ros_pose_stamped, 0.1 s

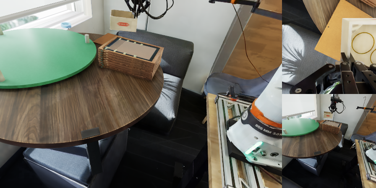R 618 -341 153, 3 1 -100, 88 47 3, 6. Camera 295 485 391, 21 -74 -65, -93 -36 12
pose: {position: {x: 0.6180, y: -0.3413, z: 0.1534}, orientation: {x: 0.513, y: 0.858, z: 0.013, w: 0.008}}
gripper: {position: 0.0060}

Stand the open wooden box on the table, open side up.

pose: {position: {x: 0.6143, y: -0.3448, z: 0.1776}, orientation: {x: 0.513, y: 0.858, z: 0.002, w: 0.000}}
gripper: {position: 0.0004}
